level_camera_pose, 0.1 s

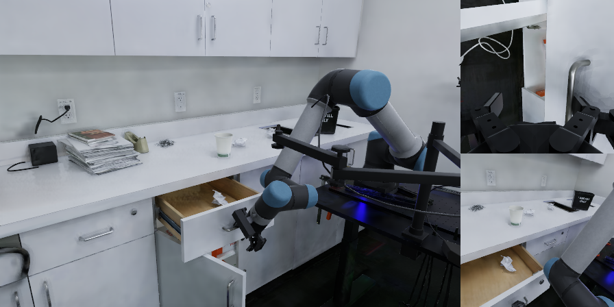R 48 618 979, -34 82 46, -50 -57 65, 85. Camera 457, 0 30 95, 100 -1 0
R512655495466582546450443565085

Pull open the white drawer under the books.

R514654492466582546450443565085
